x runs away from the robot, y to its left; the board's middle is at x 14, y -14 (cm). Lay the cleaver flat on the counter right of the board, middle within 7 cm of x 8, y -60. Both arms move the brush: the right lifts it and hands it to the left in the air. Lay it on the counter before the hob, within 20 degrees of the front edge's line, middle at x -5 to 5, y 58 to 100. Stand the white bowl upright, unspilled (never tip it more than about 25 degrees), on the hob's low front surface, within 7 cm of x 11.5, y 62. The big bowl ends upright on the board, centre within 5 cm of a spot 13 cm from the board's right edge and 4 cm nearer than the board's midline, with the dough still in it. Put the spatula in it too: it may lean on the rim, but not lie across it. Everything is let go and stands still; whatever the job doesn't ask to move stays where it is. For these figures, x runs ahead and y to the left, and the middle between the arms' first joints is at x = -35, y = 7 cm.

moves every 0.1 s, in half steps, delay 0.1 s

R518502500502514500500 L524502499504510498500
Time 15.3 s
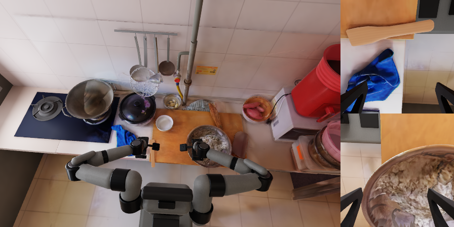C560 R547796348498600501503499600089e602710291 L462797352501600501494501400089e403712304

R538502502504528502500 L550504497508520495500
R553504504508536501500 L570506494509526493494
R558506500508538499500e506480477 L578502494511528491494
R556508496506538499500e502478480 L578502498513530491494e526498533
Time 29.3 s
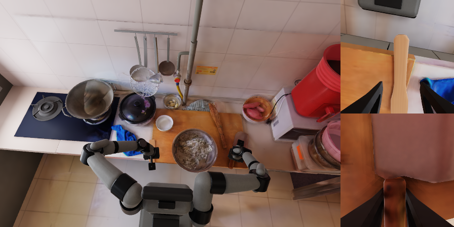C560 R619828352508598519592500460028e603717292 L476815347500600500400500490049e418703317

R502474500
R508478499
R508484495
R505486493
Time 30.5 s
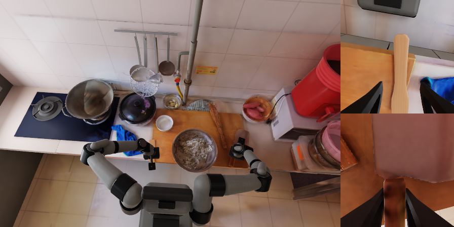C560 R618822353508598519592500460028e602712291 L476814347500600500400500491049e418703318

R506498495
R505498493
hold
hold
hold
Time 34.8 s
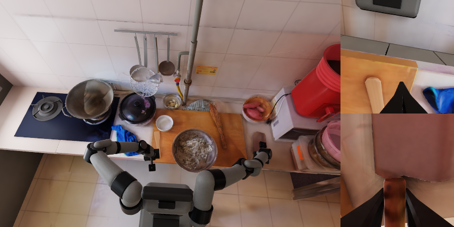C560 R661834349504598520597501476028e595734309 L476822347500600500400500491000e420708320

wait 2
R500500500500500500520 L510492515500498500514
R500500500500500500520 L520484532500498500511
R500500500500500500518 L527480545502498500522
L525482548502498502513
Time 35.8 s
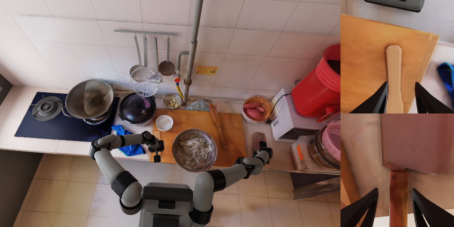C560 R660826350503598520597502476046e595727307 L484815361500600500401500488040e425708325

R471442527508494497500 L512496517500500502506
R459460527508492497500 L507500505
R449476528506492499505
R447482534508492499505
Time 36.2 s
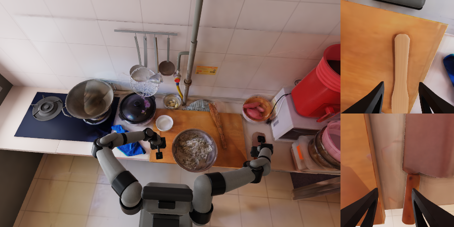C560 R651817356502597524598502482048e598716300 L486814364500600501401500488045e426709326

R446488536508492497505
R445494534506490497500
R443496534506490499500
R442494537508492499500
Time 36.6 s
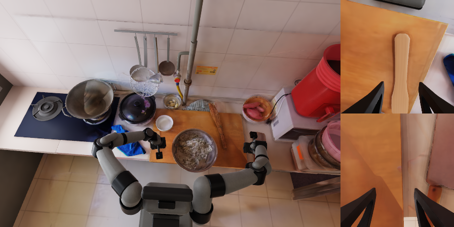C560 R639816364501596529599502489053e599712298 L486814364500600501401500488045e426709326

R443494534508492499500
R443496534508490499500
R443496534506492497500
R439498535506492499500
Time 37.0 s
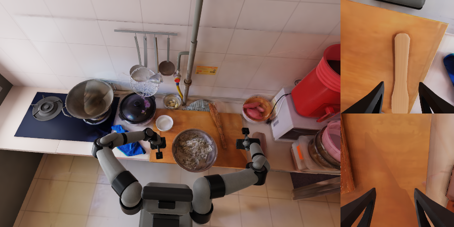C560 R628814371500594534600501495053e598711298 L486814364500600501401500487045e426709327

R438498537506490499505
R439500535506490499505
R460502522504494500500
R468502518504496500500
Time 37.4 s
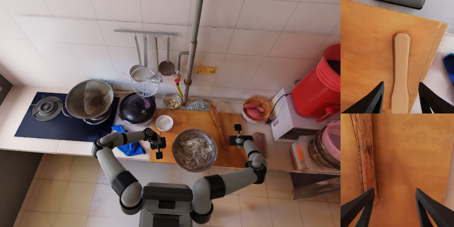C560 R618813377498593537600501501057e598710299 L486814364500600501401500487045e427709327

R468502518504496500500
R466500518504496500500
R469500515502496500500
R475502513502496500500
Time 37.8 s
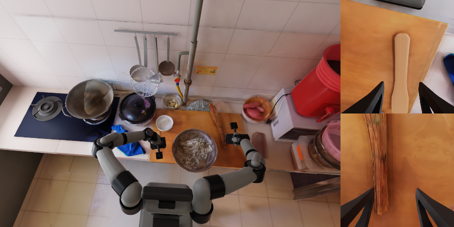C560 R611812381498592540600501504057e597710300 L486814364500600501401500488045e427709327

R481504508e504508500
R485504506e504508498
R488506501500498500500
R495512492
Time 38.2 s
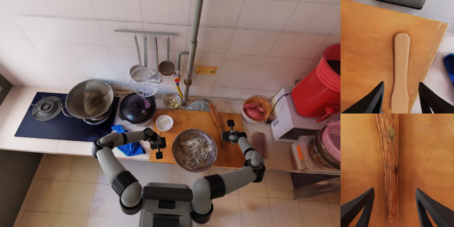C560 R607811385496591542600501506057e597711301 L486814364500600501401500488045e427709327

R494510497
R490510499500498500500
R490510497
R492510497
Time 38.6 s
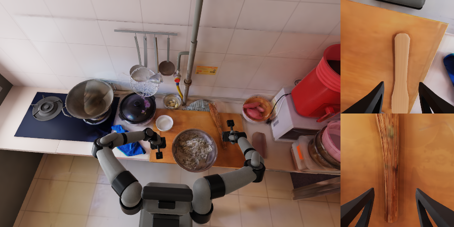C560 R607811385496591542600501507057e597711301 L486814364500600501401500488045e427709327

R498510496
R498510496
R498510496
R498510496
R500508496
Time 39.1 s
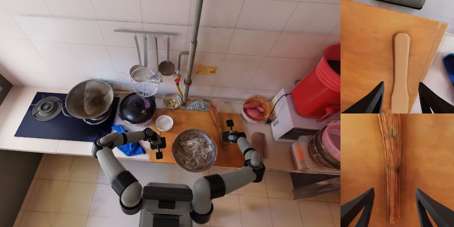C560 R606811385496591542600501507057e597711301 L486814364500600501401500488045e427709327

R500504496
R500502496
hold
hold
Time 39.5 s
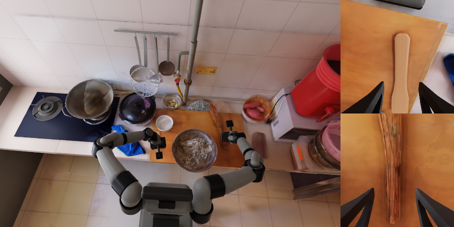C560 R606812384496591542600501507057e597712302 L486814364500600501401500488045e427710327

hold
R496522502 L498522500
R492544503 L496544500500500498500
R492560501 L498558496
R494560501 L501560492
R498542504 L506548495
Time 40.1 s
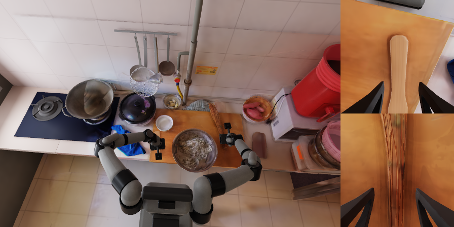C560 R605821384496591541600501507057e596716304 L485822364499600501401499488045e427713328

R497530506 L504536498
R501520506 L502524500
R501514506 L502518500
R498506504500498502460 L504510500500500498460
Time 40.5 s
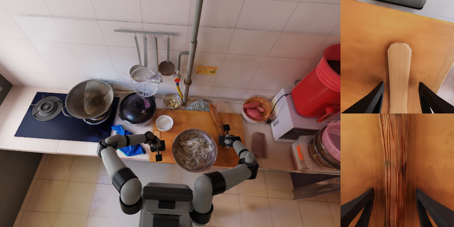C560 R605828384497591541600500507057e595721306 L485828364499600500401499488045e429718329

R499498506502498502460 L502506500500502498460
R499496508502500502460 L502502502500500498469
R501496506502500502472 L502502500500500498476
R501496506500500502472 L502502500500500498476
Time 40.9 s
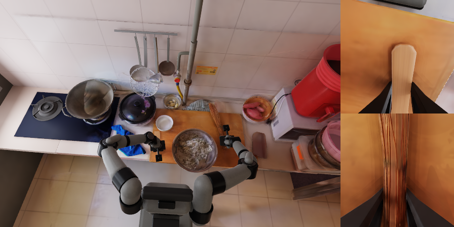C560 R605828384497591541600500508029e595722306 L485829364500600500401500488024e429719330

R501496506500500502472 L502502500500500498476
R500480504 L495492492
R498466500 L488480485
R498458502 L484472484
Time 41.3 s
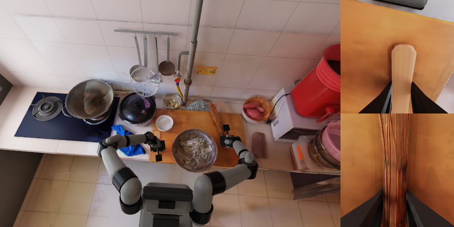C560 R604827384495591541600501508028e595721306 L485828363500600500401500489024e429718329

R507452505 L483468490
R506474497 L487474493
R504490496 L491482495
R504500496 L494486499
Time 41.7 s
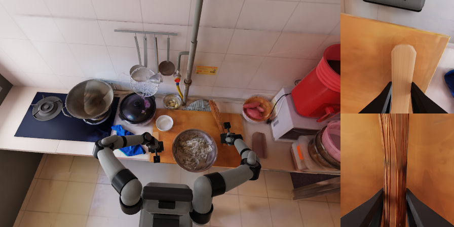C560 R604820385495591542600502508028e596717304 L482824360501600500401500489024e426714327

R502500496 L494488497
L493488495
L496490496
L498492500
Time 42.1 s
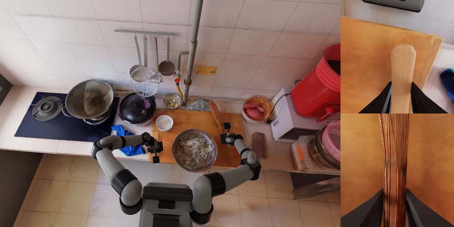C560 R604821384495591541600502508028e596717304 L481822359501600500401500489024e425713326

L498494502
L498494500
L498496500
hold
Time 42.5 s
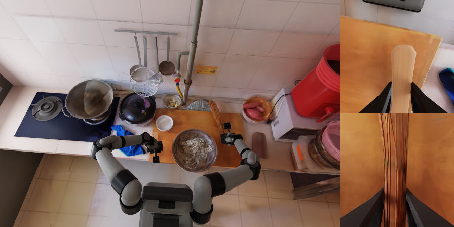C560 R604820385495591541600501508028e596717304 L481822360501600500401501489024e424711325

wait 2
L504476498500496502490
L510452495
L516436496502494502490
L516436496502490502490
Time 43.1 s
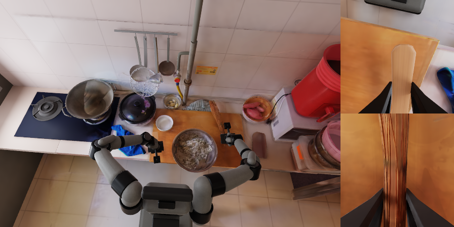C560 R604820385495591541600501508028e596717304 L483815358501600500401500485024e424708324

L530440495500490502490
L540446498502492502490
L552460496502492500490
L563472491500492500490
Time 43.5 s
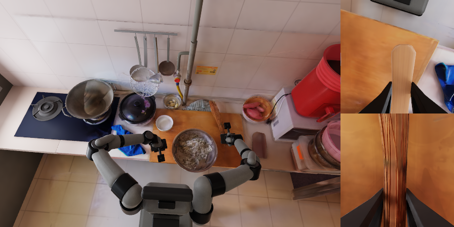C560 R604820384495591541600501508028e596717304 L489805357500600500402500478024e424703323

L569486490500494500490
L573492490500496500490
L573500488500494502490
L575504484498496500490
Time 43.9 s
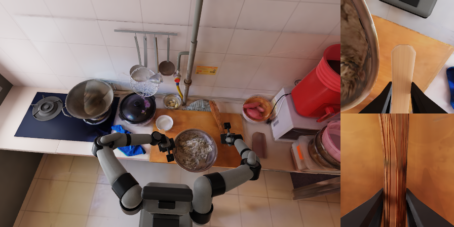C560 R604820384495591541600501508028e596717304 L503802356500600502404500471024e431705328

L575506484498496500490
L573504490498494500490
L571504490498494500490
L571504490498494500490
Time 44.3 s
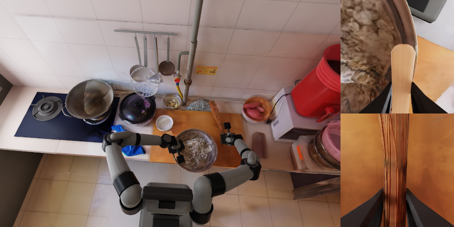C560 R604820384495591541600501508028e596717304 L518802354500600501406500467024e440710333

L573506488498494500490
L573504488500494500490
L573504488500494500490
L575504488498494500490
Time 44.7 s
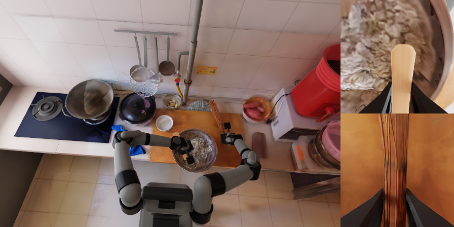C560 R604820384495591541600501508028e596717304 L531803352500600501407500462024e450715337

L575508488498494500490
L573512486498494500490
L571520484498494500490
L565522487498494500490
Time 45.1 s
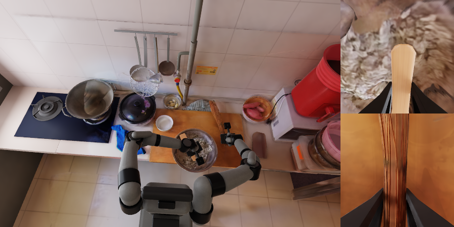C560 R604820384495591541600501508028e596717304 L543805351499600501409500458024e460719339

L543516489
L529522493
L520530498500498500490
L520530498
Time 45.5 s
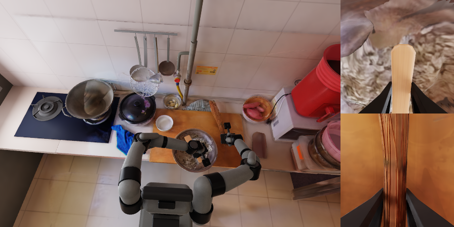C560 R604820384495591541600501508028e596717304 L551810350499600500411499455024e469725339

L517520492
L514516498
L506518501
L504518500
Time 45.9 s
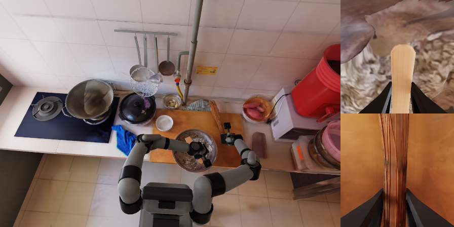C560 R604820384495591541600501508028e596717304 L553814349499600499411499454024e471728338

L506514499
L508510501
L506512501
L506512499
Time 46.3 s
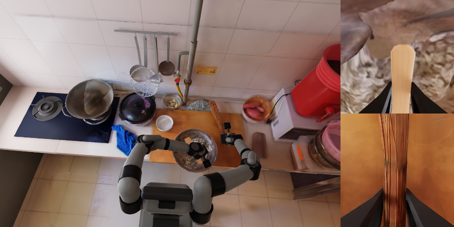C560 R604820384495591541600501508028e596717304 L553816349499600499411499454024e471729338

L506512497
L508506499
L506504499
L506502499
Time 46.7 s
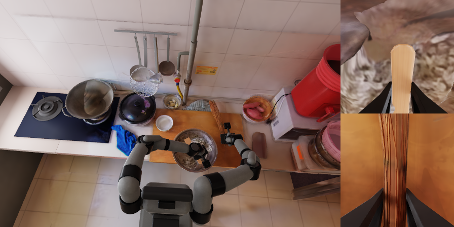C560 R604820384495591541600501508028e596717304 L552818349499600499411499454024e472730338

L508500499
L508500499
L506500499
L504500502
hold
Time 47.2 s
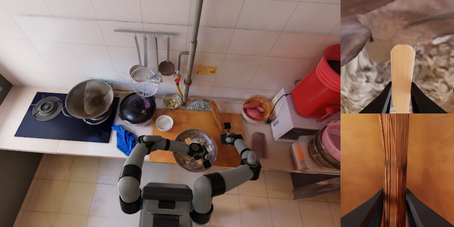C560 R604820384495591541600501508028e596717304 L553818349499600500411499455024e472730338

hold
hold
hold
L502500500500498500519
L500500500500498500519
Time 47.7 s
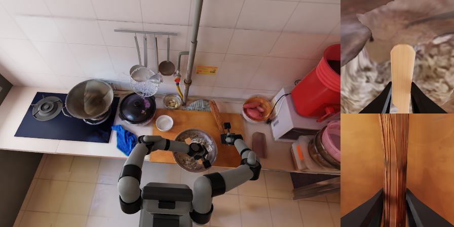C560 R604820384495591541600501508028e596717304 L553818349499600500411499455025e472730338

L500500500500500500516
hold
hold
hold
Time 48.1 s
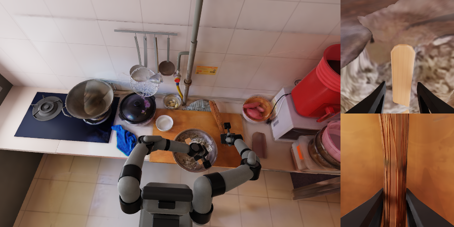C560 R604820384495591541600501508028e596717304 L553818349500600500411499455041e472729338

hold
L498476500
L498450500
L487434507502496502500
L471434511502492504500
R485482496502492500490 L450450518505486506509
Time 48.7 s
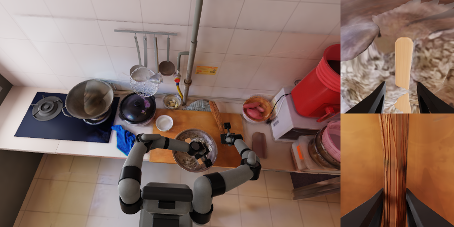C560 R604820384495591541600501508028e596716303 L552807349501600501412501453041e468724339

R471464491502486500490 L440458525507484507509
R461448492502480498490 L434466525505482508510
R461440494502478498490 L435468527505482508506
R459442490500476500490 L433472527507482505507
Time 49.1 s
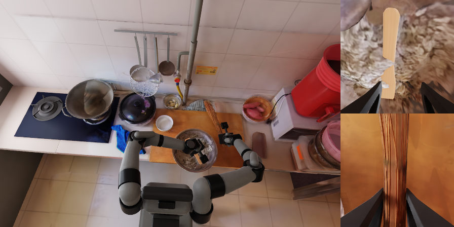C560 R597812382491591541598501520028e597710300 L541800355497600506417501444054e461717339

R459444488500478500490 L430476526507482505500
R457446489502478500490 L430480526507482505506
R452448487502476502490 L431480528507482505500
R448454486500474500490 L433480527507482505506
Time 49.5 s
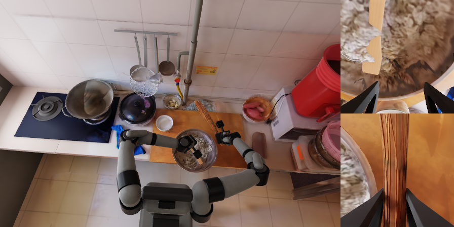C560 R588803380485591539594501534028e597703296 L530796359494599510424502435060e453712338

R446458484500476500490 L433482527507482505500
R438468483500474500490 L432482525506482503506
R438476481500474500490 L432482525506482503500
R435484479500476500490 L430482526507482505506
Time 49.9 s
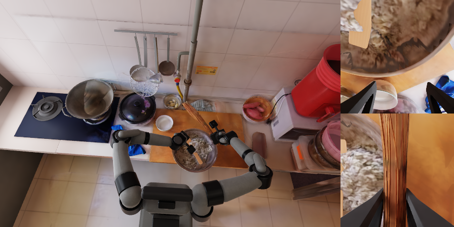C560 R575795376478591536585500552028e597698292 L516791366489598515433504425067e445707335

R433488479500476500490 L432480525507482505500
R433496479500476500490 L434480525506484503505
R431500479500476502490 L434480525506484503500
R427502480500476502490 L430482524507482505506
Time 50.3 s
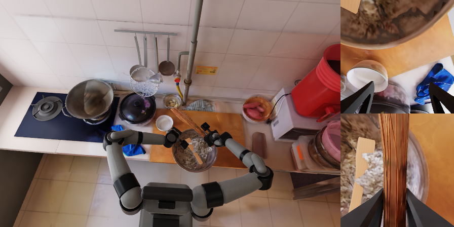C560 R563794371473591532576500564028e596696292 L503788371484597518442506419073e438703331

R425500480500474502490 L432482523506482503505
R426498482500474500490 L434480523506482503506
R426498482500476502490e500510514 L434480525506482503500
R425500480500476502490e500512516 L434480525508482503506
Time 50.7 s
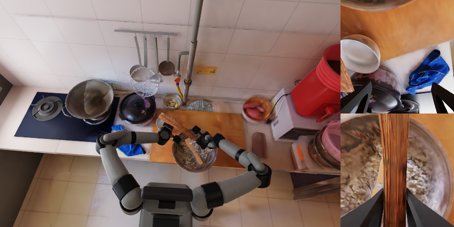C560 R549794367468591527564500577028e595696294 L490784377480596521452509413080e432699327

R432502481500478502490 L438482523506482503500
R458506486498486500490 L459488512504490504500
R460502488498486500490 L467490510502492504500
R464502488500486500490 L465490510502490502500
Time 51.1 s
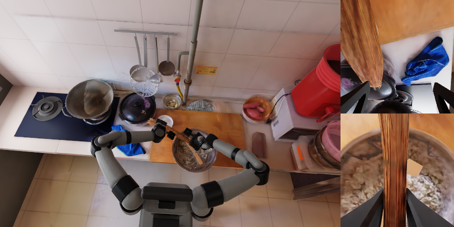C560 R539794365465591524556500583028e594697297 L481782380476594523459511410084e428697324

R460502484498486500490 L461490512504488502500
R466502486498488500490 L465490512504490502500
R479502492500492500490 L481494508
R483502494 L485494508502496502506
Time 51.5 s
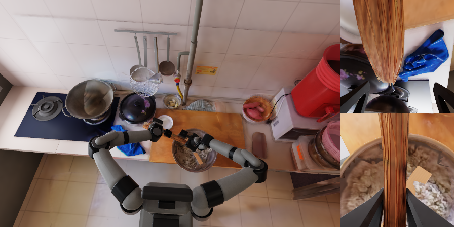C560 R533794362463591521550500587028e593698299 L476780382474594523464513408084e427696323

R483502494500494500490 L485494506500496502506
R481500494500494500490 L483494506
R485502496498494500490 L483494506500496502500
R487502495 L486496503502496500500
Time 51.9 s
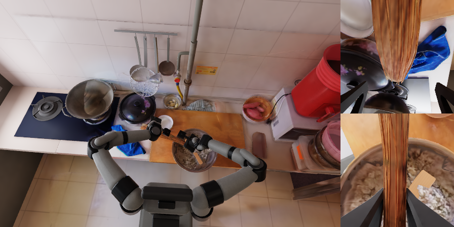C560 R531794361463591520548500588028e593698300 L473779383473593524466514407089e426696322

R488500497500494500490 L488496503
R488500497 L486496503500496502500
R487500495 L490498501
R490500497 L494498501
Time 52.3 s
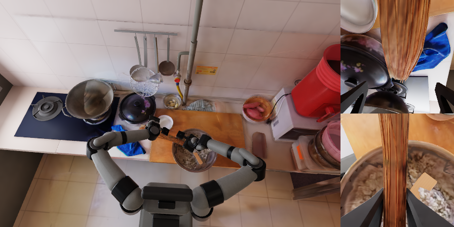C560 R529794361462590519546500589028e593698300 L471779384472593524467514407089e425696321

R496500498 L496498498
hold
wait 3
L512522497
L525542493
